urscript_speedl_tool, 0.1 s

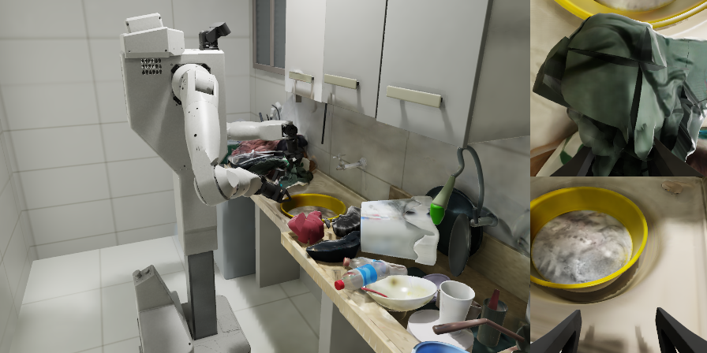R 88 697 1637, 70 54 47, 58 -4 -81, 58. L 165 699 2080, 14 99 6, -94 16 -30, 37. Base. Head 0 57. Camera 799, 0 34 94, 100 0 0

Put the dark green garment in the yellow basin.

speedl(in_tool([0.000, 0.000, 0.000, 0.00, 0.00, 0.00]), a=5) # right
rq_move(90) # right
speedl(in_tool([0.046, -0.006, -0.049, 0.11, 0.05, 0.06]), a=5) # left
rq_move(255) # left
set_base([0.000, 0.000, 0.00])
set_head([0.00, 0.00])
